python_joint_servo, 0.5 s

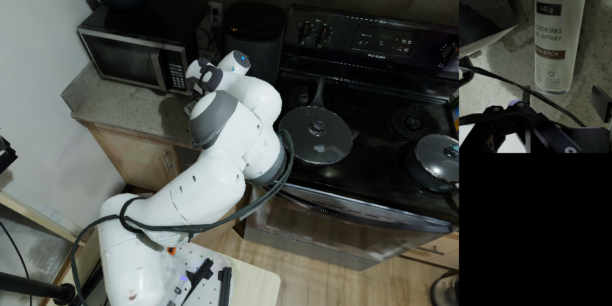R joints -50 53 59 -108 -12 141 -149, 641 141 76, 3 57 -82, -40 -75 -53, 68. Camera -63 -241 892, 52 17 -83, 32 -95 0
arm.servo_j([-0.870, 0.917, 1.034, -1.889, -0.216, 2.462, -2.608])
arm.gripper.move(0.068)

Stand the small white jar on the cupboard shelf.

arm.servo_j([-0.902, 1.032, 1.089, -1.798, -0.280, 2.379, -2.611])
arm.gripper.move(0.069)
